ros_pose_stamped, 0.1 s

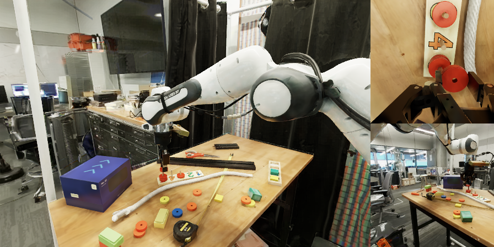R 731 46 81, -3 3 -100, -90 43 4, 35. Camera 125 469 470, 71 -66 -25, -68 -73 -3
pose: {position: {x: 0.7310, y: 0.0455, z: 0.0807}, orientation: {x: 0.535, y: -0.845, z: -0.023, w: 0.004}}
gripper: {position: 0.0354}

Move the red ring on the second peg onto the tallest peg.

pose: {position: {x: 0.7406, y: 0.0423, z: 0.0819}, orientation: {x: 0.531, y: -0.847, z: -0.001, w: 0.003}}
gripper: {position: 0.0212}
